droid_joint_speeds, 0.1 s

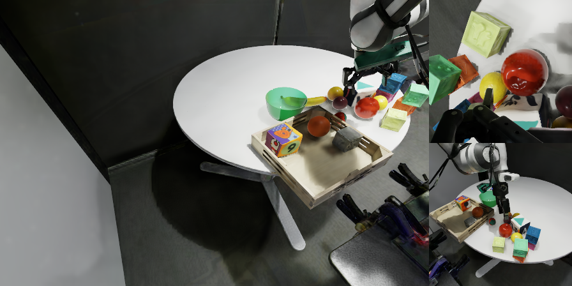R joints 9 28 -23 -119 -13 138 32, 522 -195 114, -19 -30 -94, 52 78 -35, 88. Camera 145 538 554, 66 -25 -71, -42 -90 -8

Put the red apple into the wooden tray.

[-0.02, 0.29, 0.01, 0.11, 0.01, 0.06, 0.04, 0.00]
